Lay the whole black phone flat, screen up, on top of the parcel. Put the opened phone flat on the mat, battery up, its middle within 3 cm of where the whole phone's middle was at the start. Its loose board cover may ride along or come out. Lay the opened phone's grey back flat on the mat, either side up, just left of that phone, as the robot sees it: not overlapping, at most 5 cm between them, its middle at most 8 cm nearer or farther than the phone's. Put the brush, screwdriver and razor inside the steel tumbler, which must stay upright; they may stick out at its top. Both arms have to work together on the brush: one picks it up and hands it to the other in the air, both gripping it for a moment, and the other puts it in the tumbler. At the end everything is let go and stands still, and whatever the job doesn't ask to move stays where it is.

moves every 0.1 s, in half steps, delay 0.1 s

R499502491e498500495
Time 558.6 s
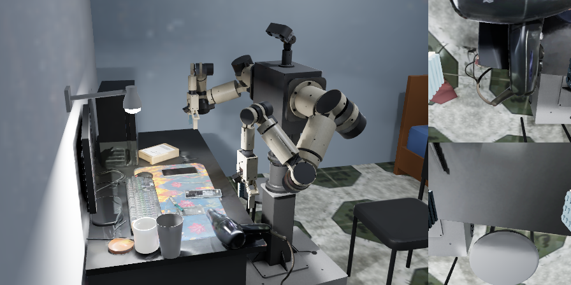C521 R471688802499600499465501594077e480652846 L527686584500600500467500594077e569649567

R497508467497502497500e493504478
R496516435495502492500e489508455
R494524404493502489500e485510435
R495530379493504489500e486510416
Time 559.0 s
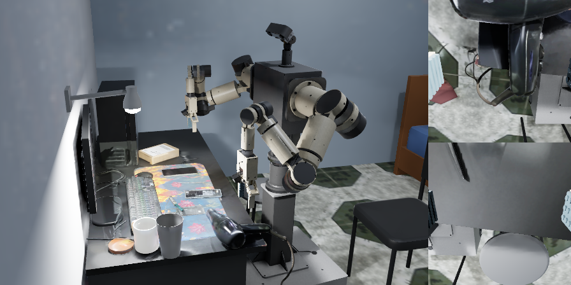C521 R470691791503600496467505594077e478653839 L527686584500600500467500594077e569649567

R499536361495504490500e488508400
R504542350496504492500e494506387
R508546345e503502380
R511548342501502503500e514498373
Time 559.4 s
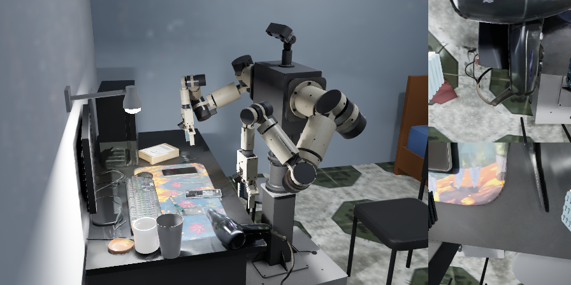C521 R470699761509599492471510595077e477655818 L527686584500600500467500594077e569649567

R514548345503502510500e526492371
R517544355503500514500e536488377
R515538365504500518500e544484384
R513528377503498522500e551482395
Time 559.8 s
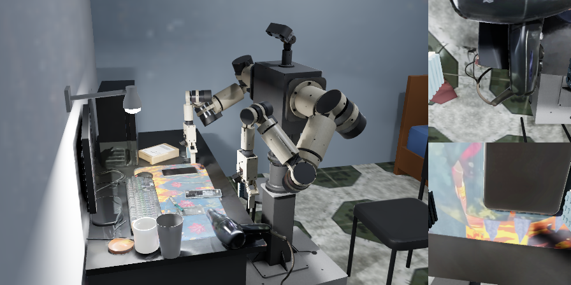C521 R472709728501600494472506596077e483653791 L527686584500600500467500594077e569649567

R511518393500496523500e552482410
R510510408498496523500e551482425
R510502427499496519500e545484440
R507498447499496515500e535486457
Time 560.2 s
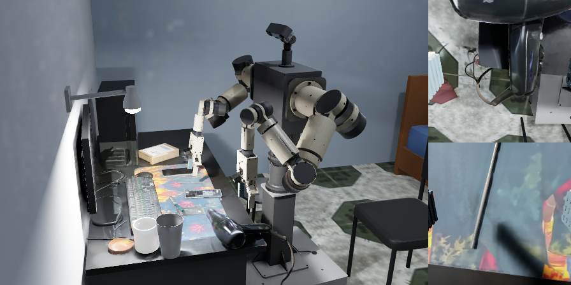C521 R474713706484599493469502595077e493650774 L527686584500600500467500594077e569649567

R503498469498496510500e521492478
R502500490e510498491
hold
hold
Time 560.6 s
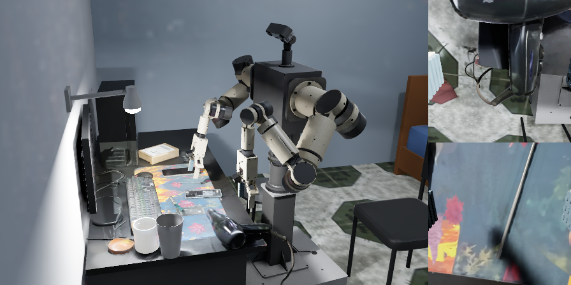C521 R474712700478597492467500594077e497648768 L527686584500600500467500594077e569649567

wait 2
R511526510504508489500e504498495
R533566527508524471500e507496492
R535568528509528469500e507496492
R512530513505514487500e505496493
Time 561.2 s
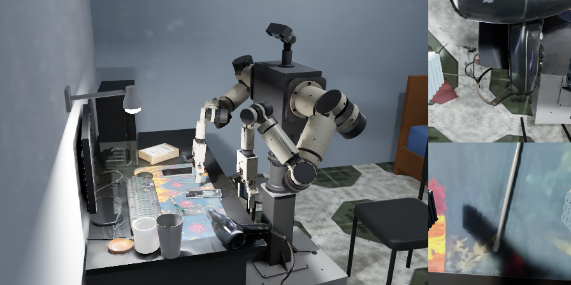C521 R479721704491600498478500598077e498648768 L527686584500600500467500594077e569649567

R501504503
hold
hold
hold
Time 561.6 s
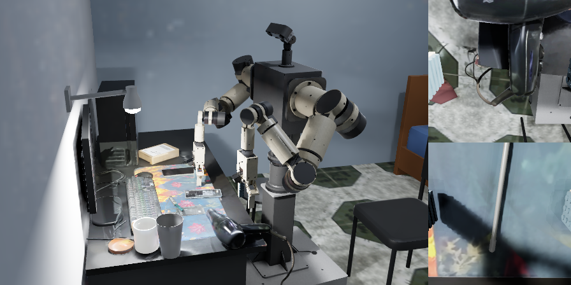C521 R480723704495600499481500598077e498648767 L527686584500600500467500594077e569649567

R500500500500500500495
R500500500500500500495
R500500500500500500495
R500500500500500500495
R500500500500500500495
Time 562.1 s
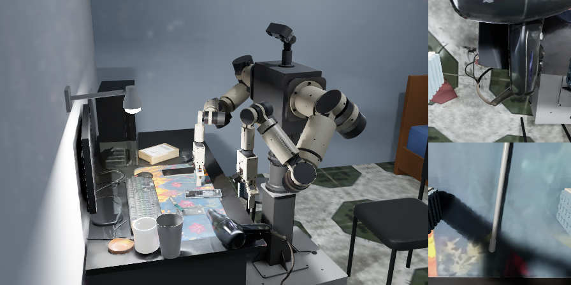C521 R480723704495600499481500598072e498648767 L527686584500600500467500594077e569649567

R500500500500500500495
R500500500500500500495
R500500500500500500495
R500500500500500500495
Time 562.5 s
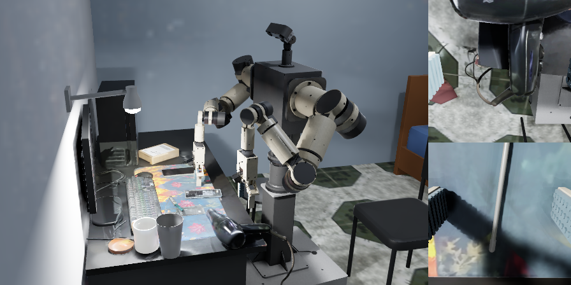C521 R480723704495600499481500598066e498648767 L527686584500600500467500594077e569649567

R500500500500500500495
R500500500500500500495
R500500500500500500495
R500500500500500500495
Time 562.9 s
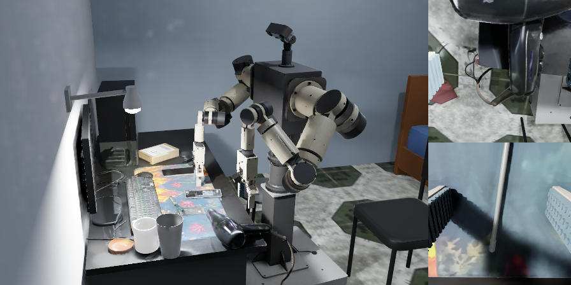C521 R480723704495600499481500598061e498648767 L527686584500600500467500594077e569649567

R500500500500500500495
R500500500500500500508
hold
hold
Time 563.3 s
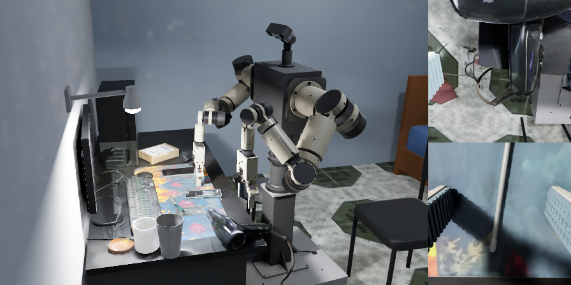C521 R480723704495600499481500598060e498648767 L527686584500600500467500594077e569649567

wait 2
R500492500500500500490
R500484500
R500488500500500500460
R500496500500500500460
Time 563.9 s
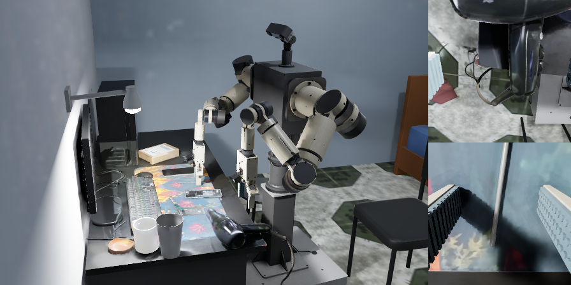C521 R480721705494600499481500598046e498647767 L527686584500600500467500594077e569649567

R500500500500500500460
R500500500500500500479
hold
hold
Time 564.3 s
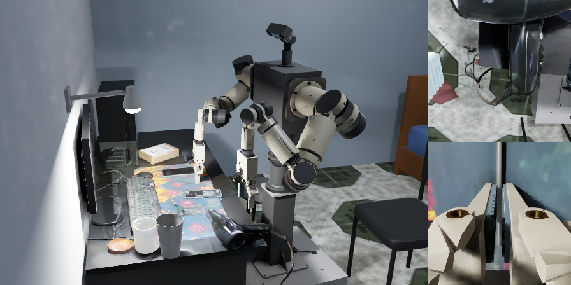C521 R480721705494600499481500598003e498647767 L527686584500600500467500594077e569649567

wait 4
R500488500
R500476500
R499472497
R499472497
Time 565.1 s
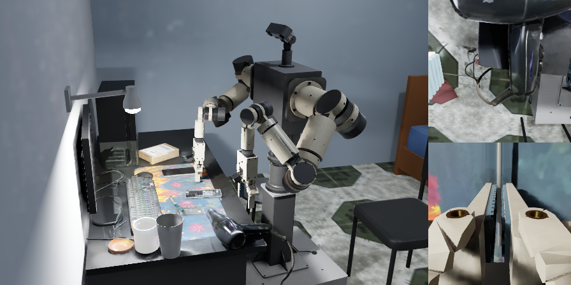C521 R480718705494600499481500598002e497646767 L527686584500600500467500594077e569649567

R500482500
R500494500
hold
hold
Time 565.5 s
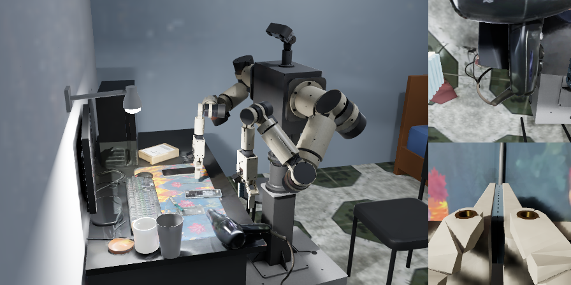C521 R480715705494600499481500598000e496644767 L527686584500600500467500594077e569649567

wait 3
R500506500501500498518
R502510501501502498518
R502510501501502498515
R502510501
R501508503501500498500
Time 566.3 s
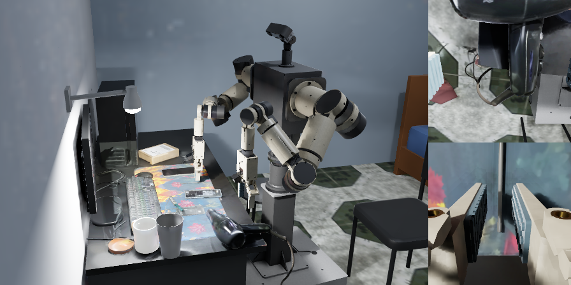C521 R480717705496600500482500598017e497644767 L527686584500600500467500594077e569649567

R501508503
R502508501499500497500
R502506501
R500506500
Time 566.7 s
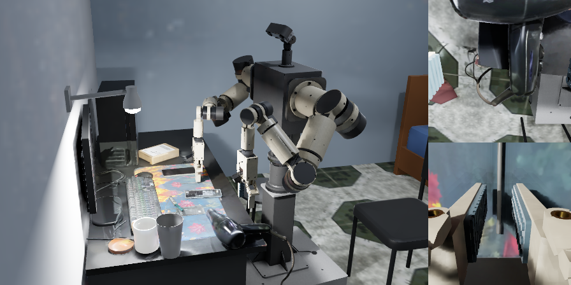C521 R480718705497600499482500598017e497645767 L527686584500600500467500594077e569649567

R500506500501500498500
R502504501
R500504500
R500506500501502498500
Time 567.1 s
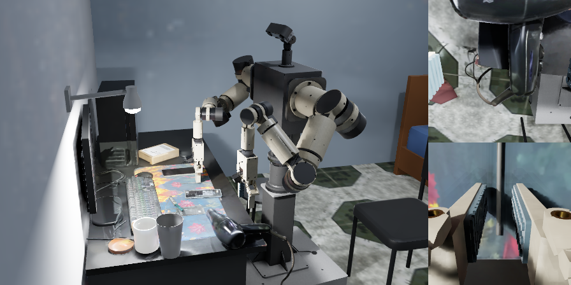C521 R480719705498600500482500598017e497645767 L527686584500600500467500594077e569649567

R502506501
hold
R500502500
R499504502
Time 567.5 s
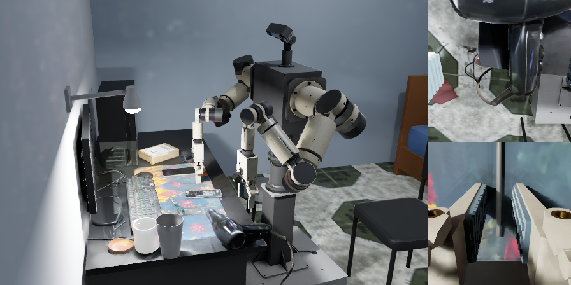C521 R481720705499600500483500599017e498645766 L527686584500600500467500594077e569649567

R499506502
R500506500
R500504500
hold
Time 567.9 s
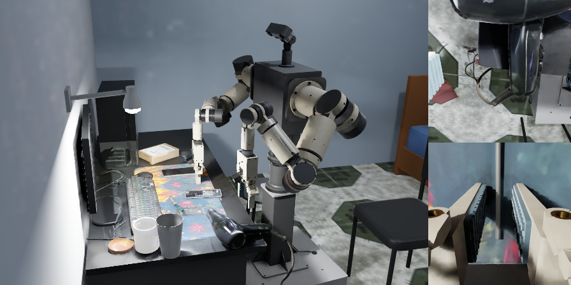C521 R481721705499600500483500599017e498646767 L527686584500600500467500594077e569649567

hold
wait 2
R500500500500500500483
R500500500500500500483
R500500500500500500491
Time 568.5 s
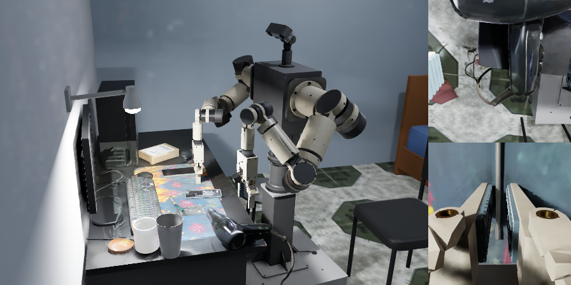C521 R481721705499600500483500599006e498646767 L527686584500600500467500594077e569649567

hold
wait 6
R498488499499500504498
R498476499499500508498
R500474500499500508498
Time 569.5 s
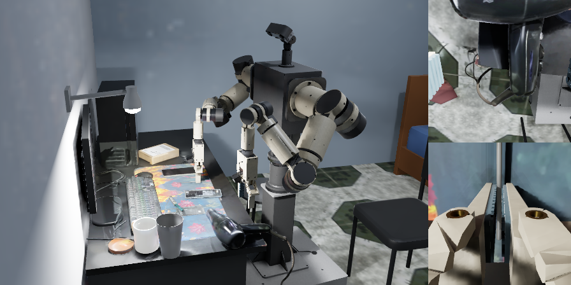C521 R480720705497600500483500599003e497646767 L527686584500600500467500594077e569649567

R500474500497500508498
R498482499
R500494500
hold
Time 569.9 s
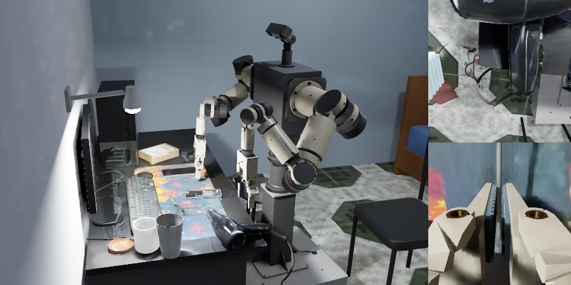C521 R480715705493600498483500599003e496646768 L527686584500600500467500594077e569649567

hold
hold
R497500497499498502498e500500500
R486500491494490504498e495506509
R475498482486480508498e484514522
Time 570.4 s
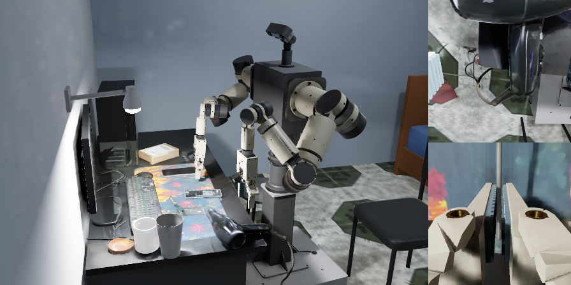C521 R480715704492600497481501598003e495646769 L527686584500600500467500594077e569649567

R467494473481474512498e477520534
R460490469477466517498e473524544
R459482468473460520498e471528555
R462470469470456525498e470530564
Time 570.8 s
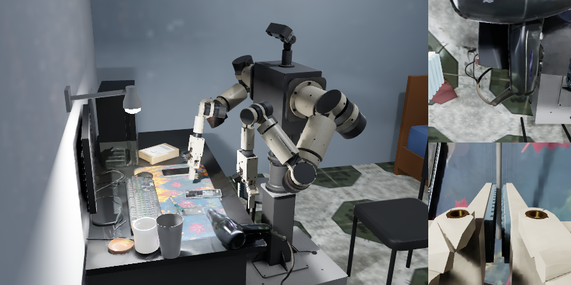C521 R472713698484596478458513590003e490651777 L527686584500600500467500594077e569649567

R468458471468454529498e471532573
R477446477469452533498e477532575
R487434483469452538497e482530579
R503426492470454540497e485528582
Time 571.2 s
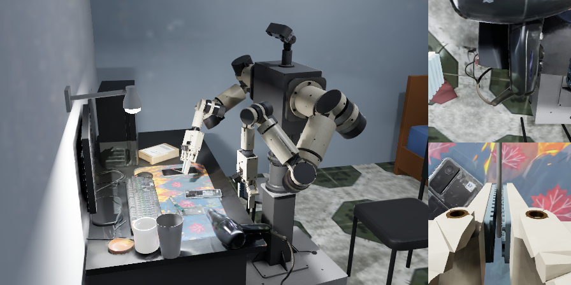C521 R466702691475582448425518564003e485657793 L527686584500600500467500594077e569649567

R515420501470456540497e489524581
R524416509473458539497e495520579
R531418515476464538497e498516570
R534426519479470533497e501512562
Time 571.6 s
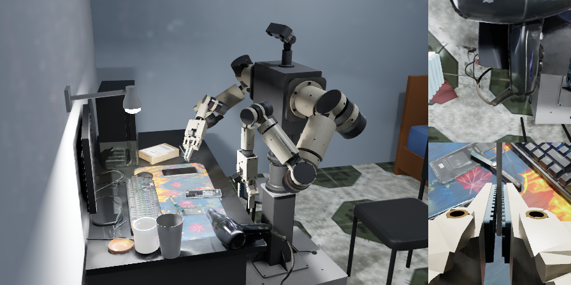C521 R470683691475560424406502533003e483662810 L527686584500600500467500594077e569649567

R533438521483476528497e503508550
R526452516488484521497e503506537
R516474510493490512497e501502520
R505492504e501502509
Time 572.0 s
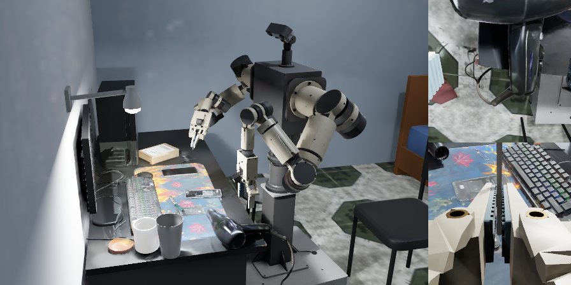C521 R476671695478546414403486518003e483664819 L527686584500600500467500594077e569649567

hold
hold
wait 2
L495500507502502501500e497500503
L480502527507510505500e490502509
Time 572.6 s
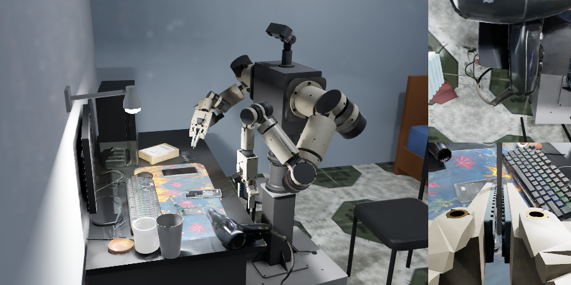C521 R477671695478545414403485517003e483664820 L526686584500600500467500594077e569650568

L459504553514522509500e482506519
L443504579519530511500e473506528
L429502602522538515500e466506534
L419494624525544520500e461506543
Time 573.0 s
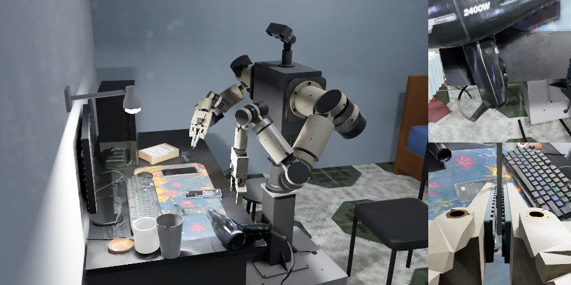C521 R477671695478545414403485517003e483664820 L516686598494599513485486598077e565651572

L417486640527548525500e459506549
L415476650530552530500e459506555
L419466658528552534500e457502559
L424456662526548535500e458498561
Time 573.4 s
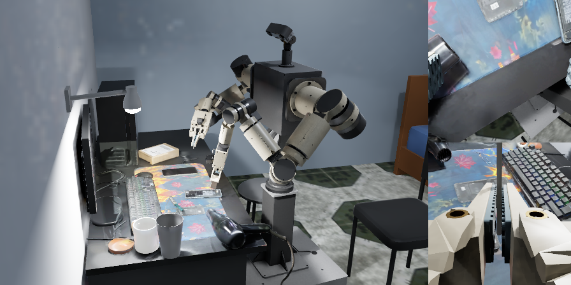C521 R477671695478545414403485517003e483664820 L498682629483591538527467591077e556652583

L433446661525546537500e460494564
L442440653524544539500e464492564
L452440642520540537500e467490560
L461440631517534534500e471488555
